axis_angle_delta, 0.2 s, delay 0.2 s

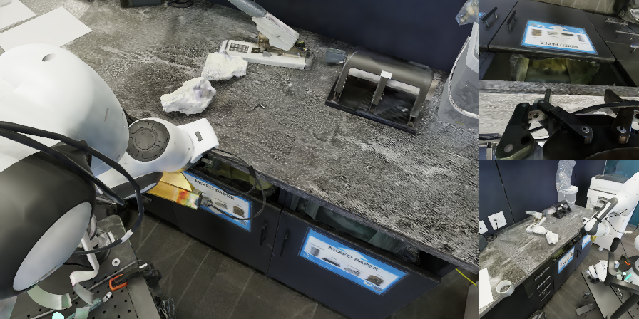R 430 291 35, 34 40 -85, -69 72 7, 87. Camera 284 -221 757, 27 51 -81, 88 -47 0

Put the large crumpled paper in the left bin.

position: -1.0 5.3 4.2; rotation: 0.39 0.45 -0.80 19.5; gripper: 8.7
